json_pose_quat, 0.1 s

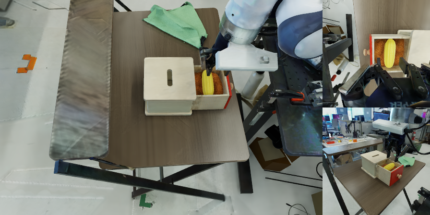R 533 125 145, 8 1 -100, 99 12 8, 48. Camera 661 558 755, 3 -45 -89, -100 -8 0
{"arm": {"position": [0.533, 0.125, 0.145], "rotation": [0.026, 0.662, 0.749, 0.028], "gripper": 0.048}}

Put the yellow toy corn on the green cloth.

{"arm": {"position": [0.537, 0.123, 0.133], "rotation": [0.041, 0.664, 0.746, 0.042]}}
